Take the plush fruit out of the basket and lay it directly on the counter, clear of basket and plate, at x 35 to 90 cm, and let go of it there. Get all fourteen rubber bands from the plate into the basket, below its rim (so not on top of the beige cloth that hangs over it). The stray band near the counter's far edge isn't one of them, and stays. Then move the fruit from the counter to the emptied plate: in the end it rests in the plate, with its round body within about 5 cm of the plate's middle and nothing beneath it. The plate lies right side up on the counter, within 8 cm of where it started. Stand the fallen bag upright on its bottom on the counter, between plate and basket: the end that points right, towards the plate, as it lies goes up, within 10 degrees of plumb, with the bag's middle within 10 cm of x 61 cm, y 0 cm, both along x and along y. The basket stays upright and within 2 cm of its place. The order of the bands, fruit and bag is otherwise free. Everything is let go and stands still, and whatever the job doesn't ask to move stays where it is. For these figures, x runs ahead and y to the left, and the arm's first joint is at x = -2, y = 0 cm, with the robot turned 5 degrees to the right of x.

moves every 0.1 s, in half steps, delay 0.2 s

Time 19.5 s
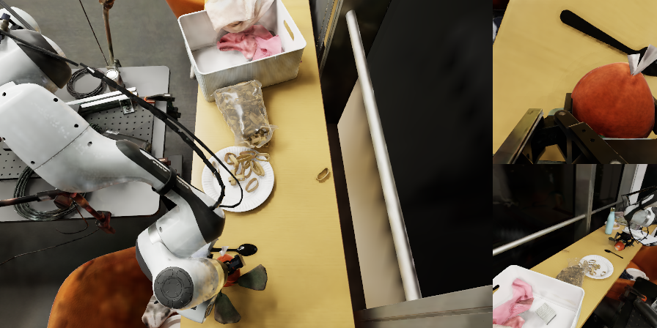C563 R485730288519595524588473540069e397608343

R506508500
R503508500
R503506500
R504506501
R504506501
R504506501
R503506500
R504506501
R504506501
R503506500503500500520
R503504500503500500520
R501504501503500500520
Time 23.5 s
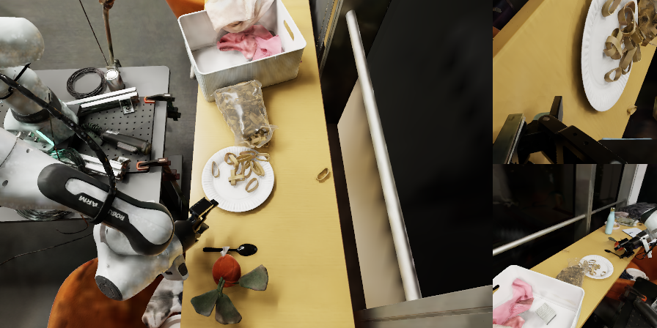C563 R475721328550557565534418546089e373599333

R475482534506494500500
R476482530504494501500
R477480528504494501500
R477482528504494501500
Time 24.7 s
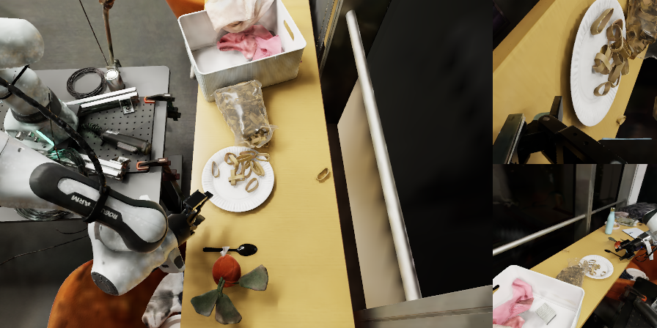C563 R472719333549554568531416544089e371597333

R504506498
R505506497
R505506497
R505506497
R505506497
R505506497
R505506497
R505518497501500501460
R505530497501500501460
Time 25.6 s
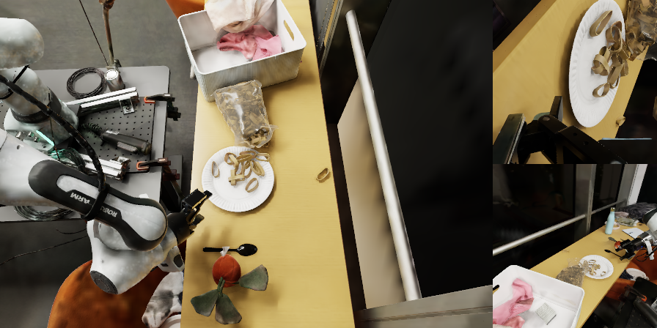C563 R471719333549554568531416544089e371597333

R508540497500500500460
R508548497499500501460
R510552495497500500460
R510552495496498502466
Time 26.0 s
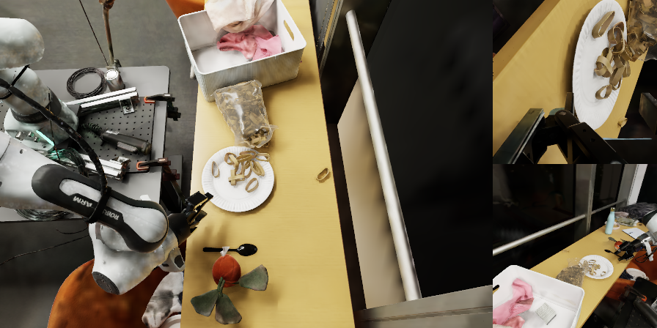C563 R471722334549553569532415542058e371599332

R510552495494498500475
R511550497494498500484
R513548498494498500493
R513546501494498500500
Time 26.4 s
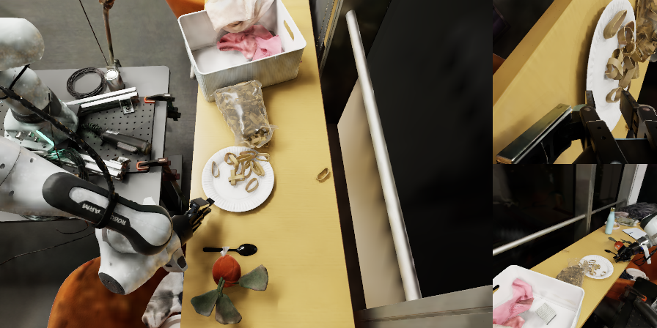C563 R472728335549553569532415542024e373603330

R514540505494498500500
R518534510493498499500
R521526513493498499500
R521518513493498499500
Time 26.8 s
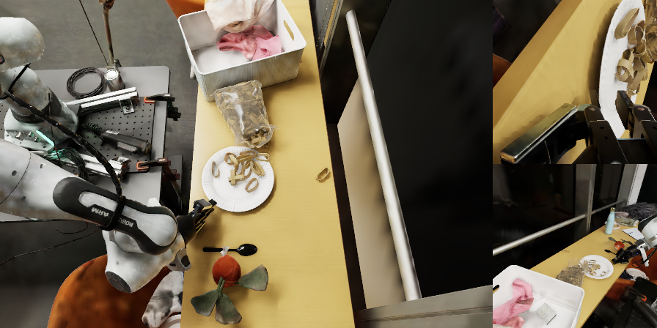C563 R474732336549553569532415542024e375606329

R522512512
R519508506
R517506505
R519506506
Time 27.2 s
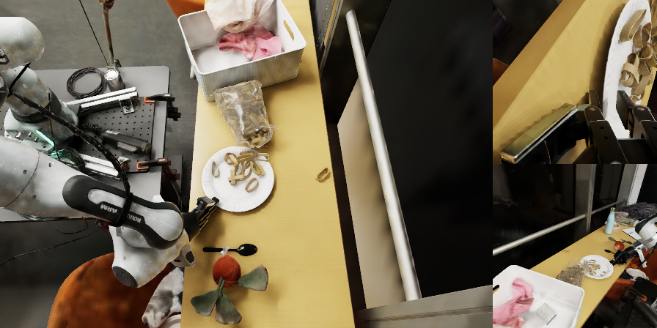C563 R475734339548554569532416543024e376607330

R519506509
R520508510
R517508508
R513508504
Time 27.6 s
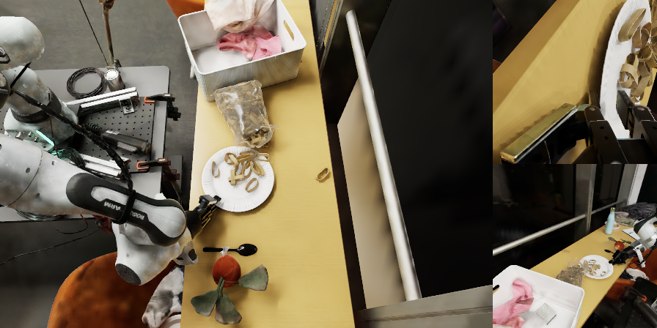C563 R476734340548554570532416544024e377607330

R510508501
R508506500
R508506500
R504506501
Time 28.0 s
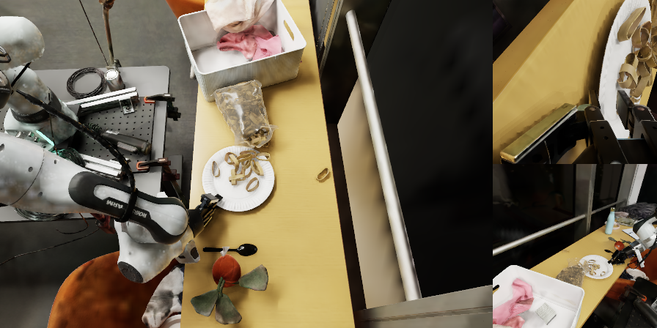C563 R478734341548554569532416544024e377608330

R501506501
R499506501
R497506500
R497506500
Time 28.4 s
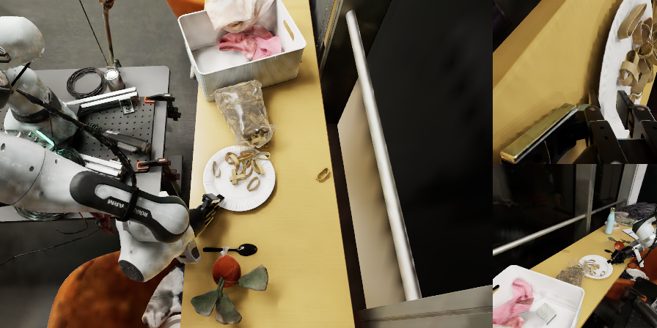C563 R479734341549554568532416544024e378608330

R497506500
R497506500
R497506500
R497506500
R497506500
R497506500500500500477
R497506500500500500477
R497504503500498500479
R499496501501498499489
R499492499500498500495
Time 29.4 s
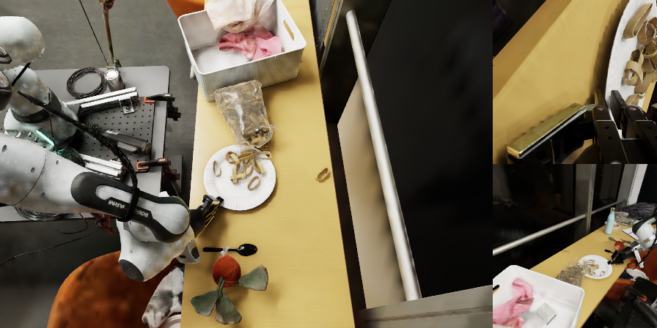C563 R478736341549555568532416544005e378608330

R499492499501498501495
R499492499501498501495
R499492499
R499492499
R499492499
R497494497
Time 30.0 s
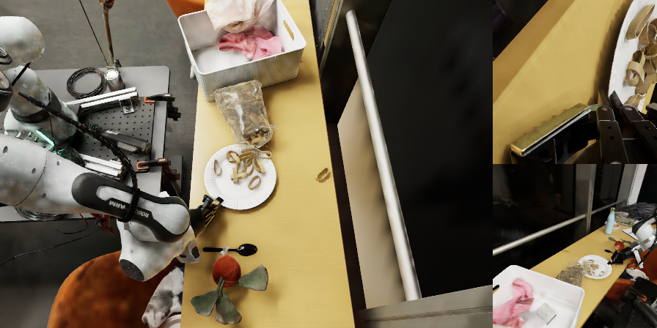C563 R478736341549554568531416544005e378609330

R489492488503500500495
R482492478504500498496
R474492466507500498496
R468494458508500497496
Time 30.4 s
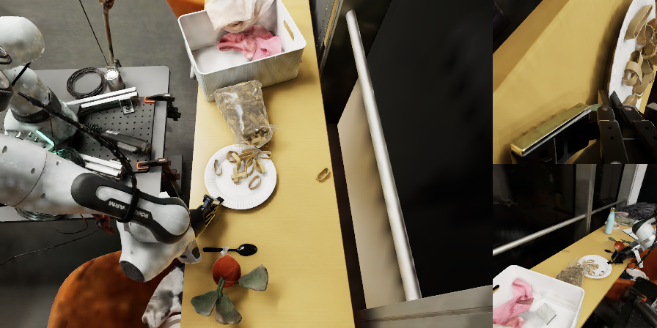C563 R479735341549554569531416544005e377609330

R466494457510500495496
R468496458508502494496
R469498459508502494497
R472502462509500492497
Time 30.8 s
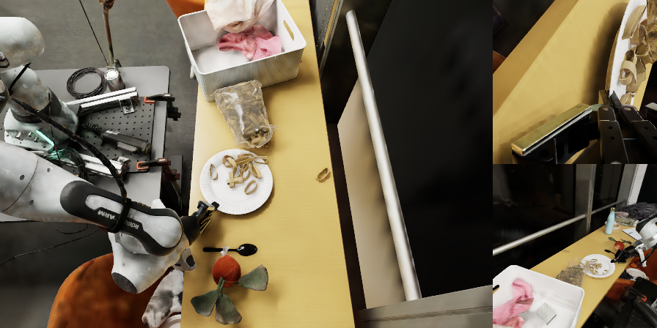C563 R475732335550550571529414541004e375609328

R474504460509500492497
R477504460511500491498
R477506460509500490498
R477504460509500490498
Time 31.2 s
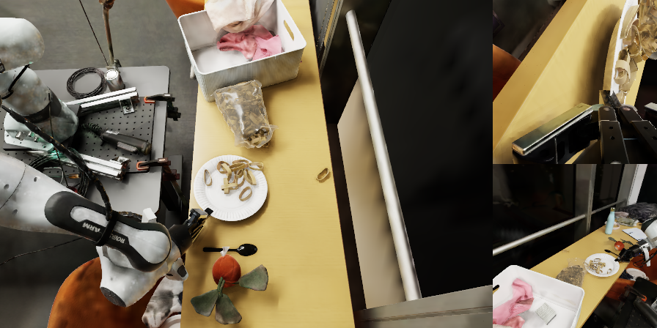C563 R471731330550547572528412538003e372610327

R480496466513500488498
R486488471518500483499
R492466482520500480499
R499446489520502480499
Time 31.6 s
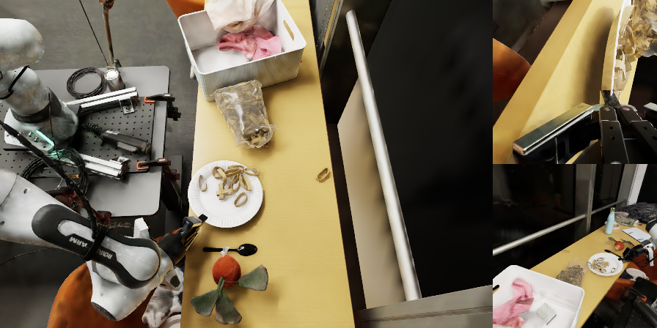C563 R468730325552542575526409533002e369612325

R504424493516502482499
R508406497515502484499
R510392501512502487499
R507384507511502491499
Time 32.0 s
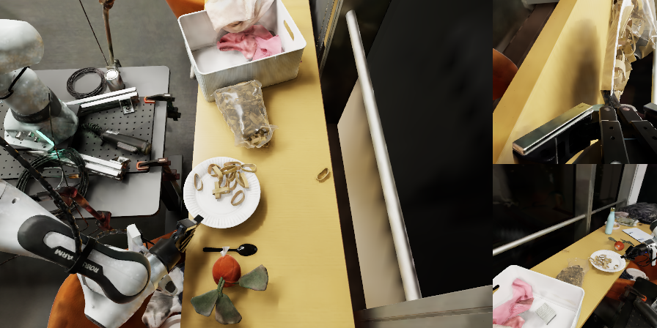C563 R466723324553533578520406527002e366614324

R507382519508502494499
R503384532507502495499
R501390547505500497499
R500394557506498500499
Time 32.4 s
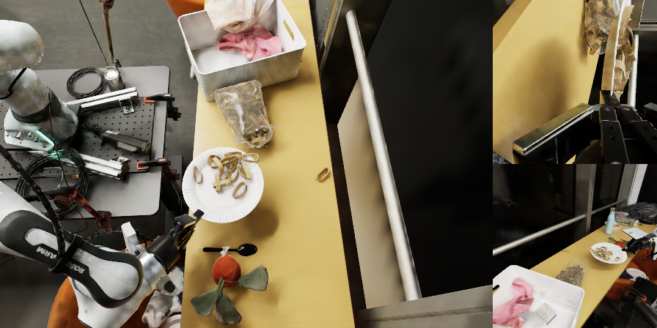C563 R468707324554528580515404523002e363607326

R499398564
R499400567504498501499
R494428548
R490454532
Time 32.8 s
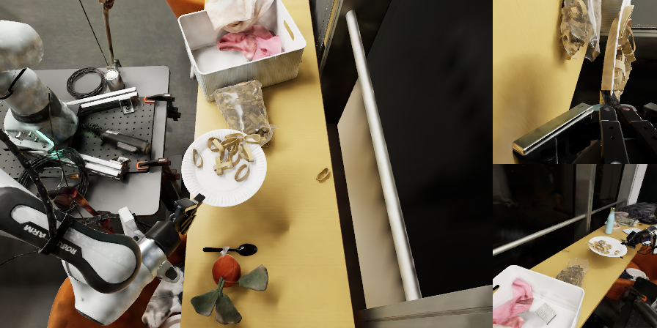C563 R471694331551527582514404523002e363598330

R488474516
R489484509507506498499
R492486506507506498499
R495488503505504497499
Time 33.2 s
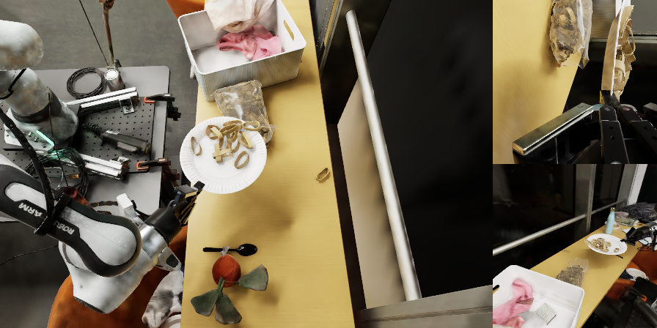C563 R470689335550528582515404524002e362593333

R499490501
R501492501
R503496503
R503498503
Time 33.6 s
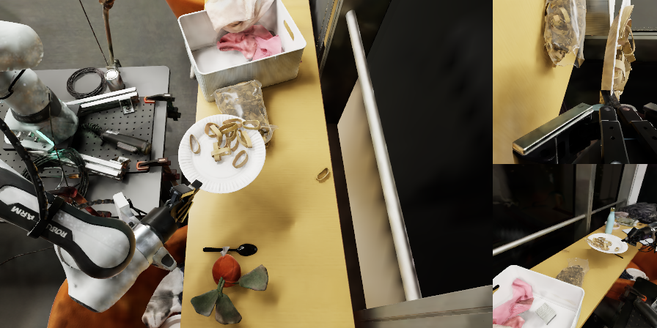C563 R469688335552525582515403521002e360593333

hold
hold
hold
hold
